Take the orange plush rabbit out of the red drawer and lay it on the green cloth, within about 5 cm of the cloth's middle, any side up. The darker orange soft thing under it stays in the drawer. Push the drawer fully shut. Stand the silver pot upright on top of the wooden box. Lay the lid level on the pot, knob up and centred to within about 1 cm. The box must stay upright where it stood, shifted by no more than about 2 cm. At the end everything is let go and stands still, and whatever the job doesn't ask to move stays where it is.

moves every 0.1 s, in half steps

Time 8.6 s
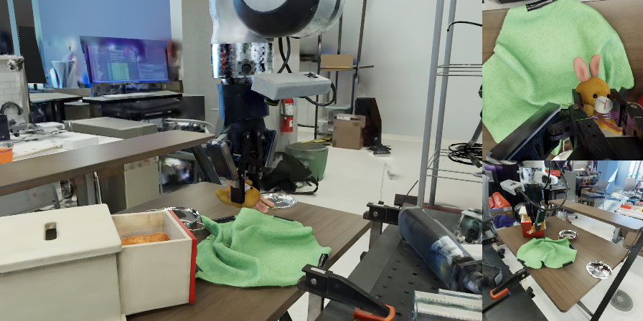C513 R504552402503600499438501422029e575403365

R554556551504490505490
R541554542502492504490
R525564533502494504490
R510566527502494504490
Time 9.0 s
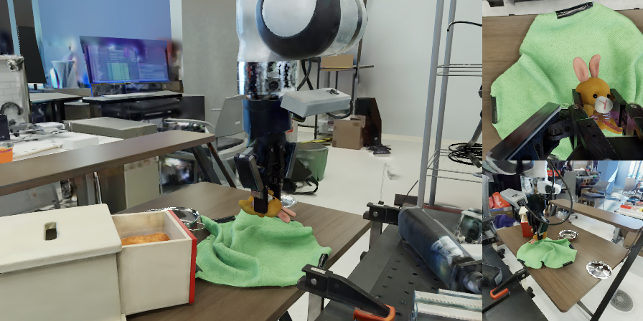C513 R512558407502600499440500420028e575405368

R502566522502496504490
R497552517503496502490
R493546517
R489540519505498503490
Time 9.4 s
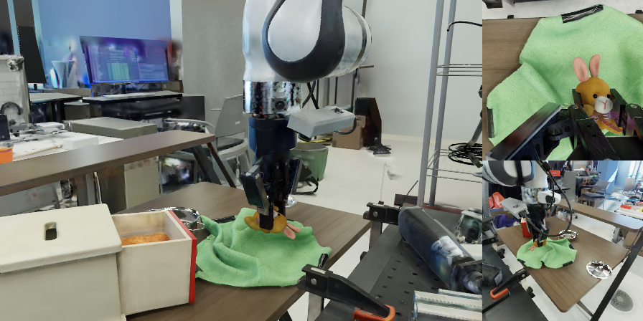C513 R514564407502600498441499420028e572408371

R486538520505498503490
R486534520505498503490
R485534519505496503490
R484534521505496503490
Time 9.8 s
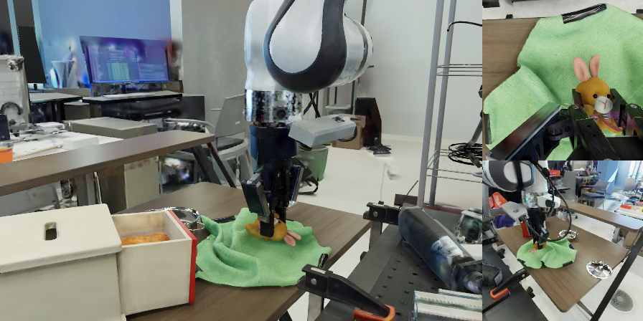C513 R514567407501600498441499420028e571410372

R484534521505496503490
R484534521
R486530520
R486524520
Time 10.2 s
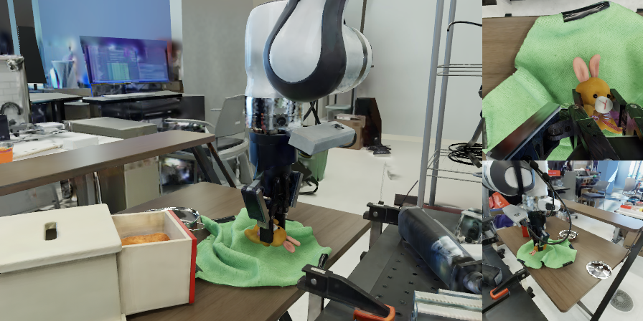C513 R514570407501600498441499419028e570411374

R486518520506498501522
R485516519506498501522
R485514519506498501522
R487514515504498500515
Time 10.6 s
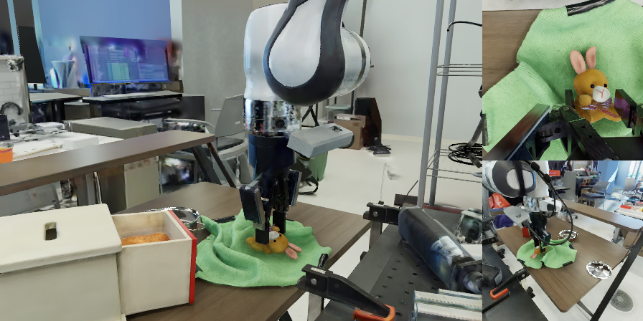C513 R513571409500600499442500419047e569412374

R491512508503500499507
R495508504
hold
hold
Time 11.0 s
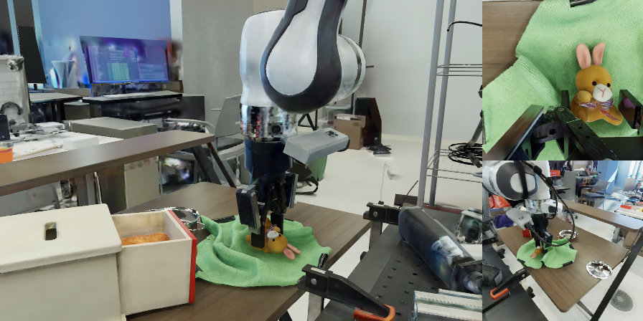C513 R512573410501600500442501419050e567414375

R501496498
R501494498
R501494498
R501494498
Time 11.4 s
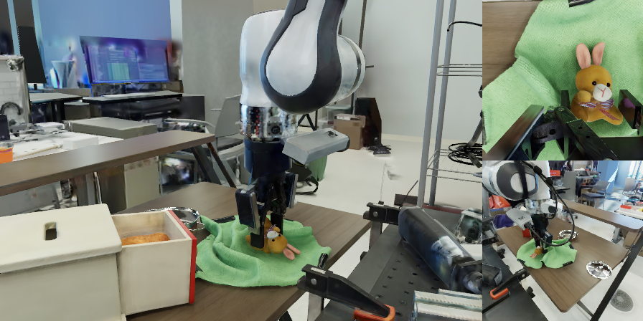C513 R512573410501600500441501419050e567414375

R501494498
R501496498
R501496498
R501496498
R501496498
R501496498
R503496499
R504498498
